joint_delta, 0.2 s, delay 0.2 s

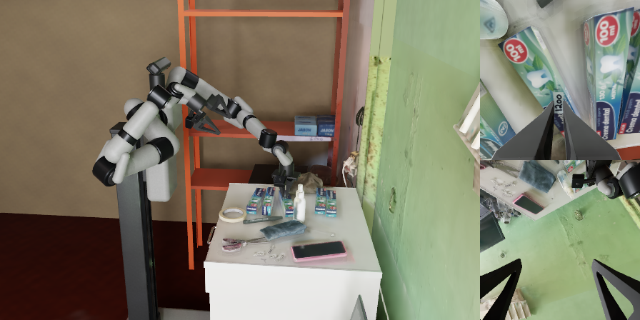R joints 43 72 127 -140 30 -39 -90, 278 -246 394, 78 1 -62, 28 88 37, 89. L joints -58 7 -66 -79 -23 46 -79, 492 -43 54, -1 -1 -100, -97 23 1, 11. Camera 511 -1747 819, -11 93 -34, 99 12 0

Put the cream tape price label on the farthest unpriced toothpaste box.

L510492498518493493508495
